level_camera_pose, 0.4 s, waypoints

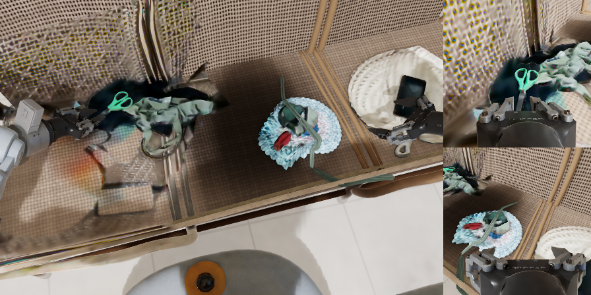R 375 864 465, -52 69 50, 69 0 72, 100. L -323 960 521, 46 64 61, 80 1 -60, 30. Camera 994, 0 91 41, 100 0 0
R594716366448569550569500572100 L419740380546564561580501440030

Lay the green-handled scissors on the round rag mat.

R594716366448570550570500572102 L420743382546565561580501440030
